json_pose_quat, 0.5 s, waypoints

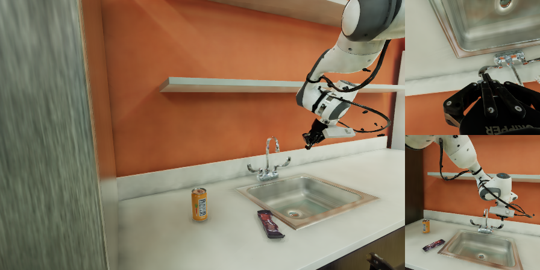R 649 -376 187, 55 -8 -83, 15 99 1, 0. Camera -54 463 398, 92 -36 -14, -37 -93 -3
{"arm": {"position": [0.649, -0.376, 0.187], "rotation": [0.291, 0.072, 0.954, -0.018], "gripper": 0.000}}

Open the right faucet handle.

{"arm": {"position": [0.752, -0.379, 0.147], "rotation": [0.340, 0.116, 0.932, -0.042]}}
